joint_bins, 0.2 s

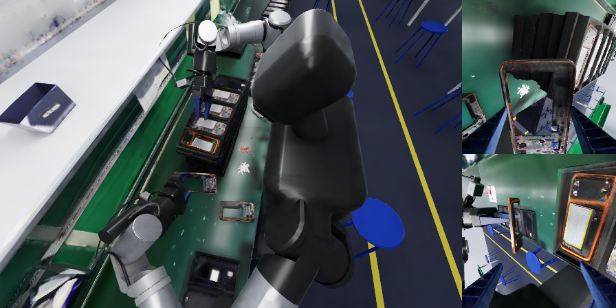R joints -69 -88 53 -96 -144 72 -71, 351 -163 359, 1 76 -66, -1 -66 -76, 94. L joints -43 70 -33 -108 116 61 49, 342 82 261, 3 -77 -64, 15 -63 76, 78. Camera 127 285 884, 12 -50 -86, -97 -23 0

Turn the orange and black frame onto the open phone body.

132 132 126 126 121 121 124 235 131 124 133 130 134 126 136 92
